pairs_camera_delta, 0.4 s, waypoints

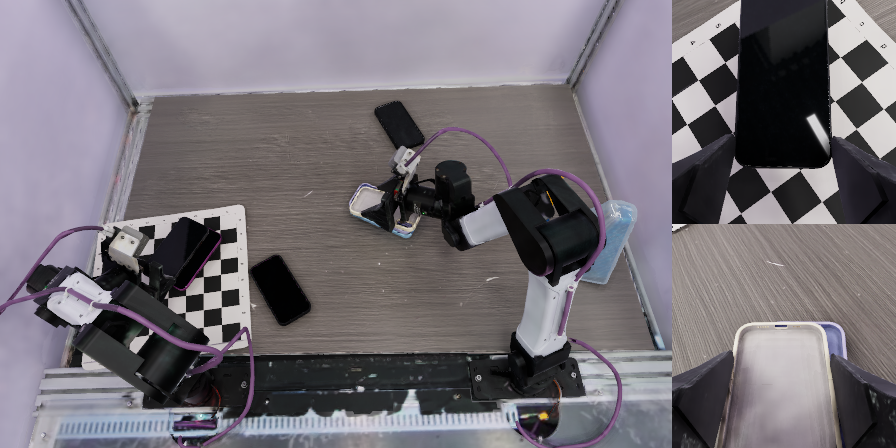R 83 -52 1050, -86 -25 45, 46 -74 48, 75. L -354 92 962, 40 -44 80, 89 40 -22, 71. Camera 948, -4 -50 -86

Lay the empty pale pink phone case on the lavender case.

R: position x=-3 y=-25 z=-10 rotation rx=+5.1 ry=-2.0 rz=+2.7 grip=-5 | L: position x=+14 y=-3 z=+12 rotation rx=+3.8 ry=+5.2 rz=-1.5 grip=-12
